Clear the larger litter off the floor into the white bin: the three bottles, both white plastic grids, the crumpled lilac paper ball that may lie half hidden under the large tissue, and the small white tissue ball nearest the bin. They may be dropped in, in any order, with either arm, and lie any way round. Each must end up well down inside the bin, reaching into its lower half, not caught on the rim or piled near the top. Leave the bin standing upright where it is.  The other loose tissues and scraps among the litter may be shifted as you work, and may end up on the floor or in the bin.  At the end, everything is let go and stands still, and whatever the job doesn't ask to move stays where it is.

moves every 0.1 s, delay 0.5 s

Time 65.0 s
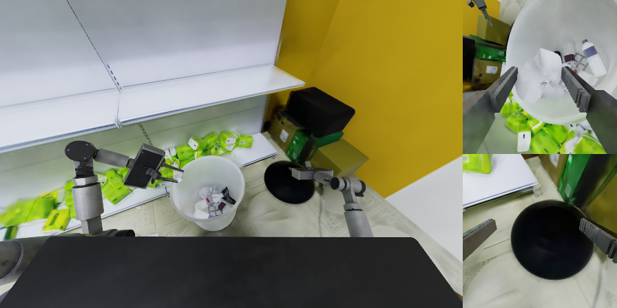C549 R598679379500569573600499502093e603636252 L444640339569570517447565445048e402629274 E500548

L490488499511499503538
L488487498513499504527
L488487497513499504514
L488487498513499504500
L489487498513500504500
L494493498507500502500
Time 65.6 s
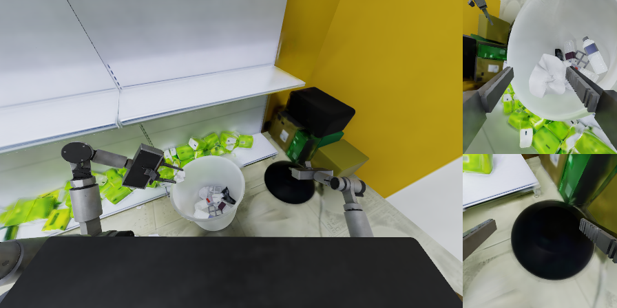C549 R598679379500569573600499501093e603636252 L442637339567570523446568450072e401629272 E500548

L499499499
hold
hold
hold
L497503503498497499500e501500499
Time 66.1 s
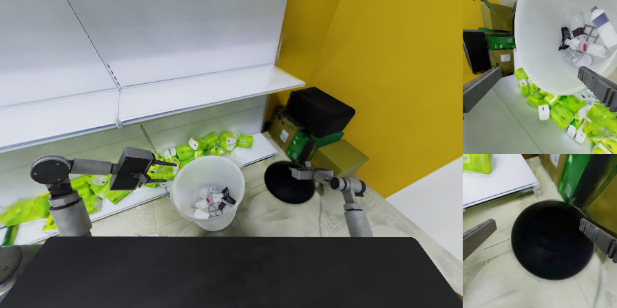C549 R598679379500569573600499501093e603636252 L436631338563568539442574466085e400632266 E500548

L490515512493488497500e504502495
L481533520486478494500e508505489
L470551523480469492500e512506484
L459571519475462492500e516507480
L450590506472458494500e518507476
L444605487471455496500e519507472
L443613464471456500500e521505470
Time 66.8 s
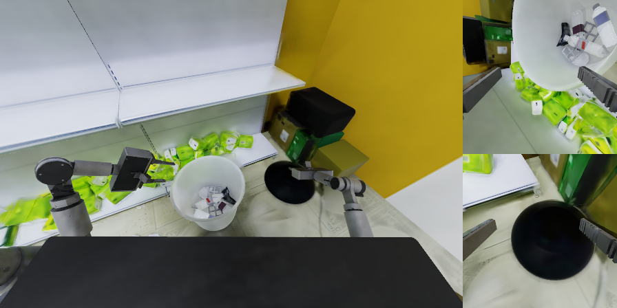C549 R598679379500569573600499501093e603636252 L430641344557570543459570441085e403634261 E500548

L447613442471459504500e521503472
L454606424472463506500e520502473
L463593414475469508500e519500475
L474575414479476509500e517499477
L484556423483483508500e514498481
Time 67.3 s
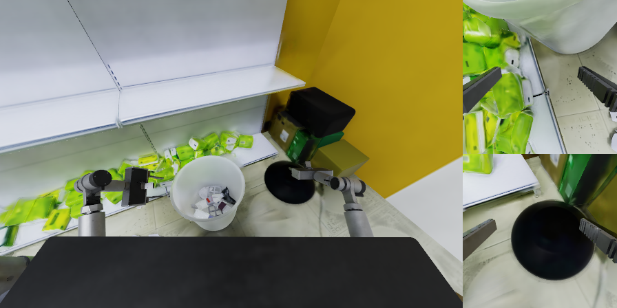C549 R598679379500569573600499501093e603636252 L401695337526590536531527409085e412636249 E500548

L490539439488489506500e510498486
L495521464494494503500e506499492
L499507487498498501500e502500498
hold
hold
